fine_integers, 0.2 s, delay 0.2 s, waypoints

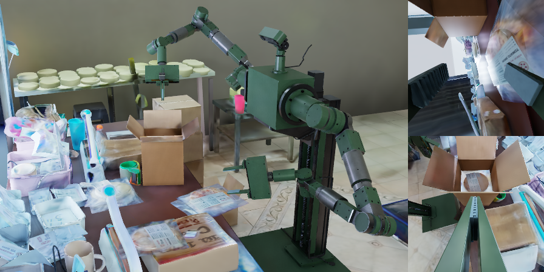R 425 -287 317, 18 62 -77, 96 -28 0, 0. L 308 210 105, 83 -52 -20, -13 17 -98, 85. Camera 946 1676 868, -32 -88 -34, -94 34 0
42466,-28698,31684,-20942,-15692,-7608,0,30811,20983,10528,-9140,18172,-14164,8517

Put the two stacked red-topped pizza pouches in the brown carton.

42471,-28702,31684,-21059,-15749,-7576,0,29140,21815,9416,-9189,17846,-14421,8570
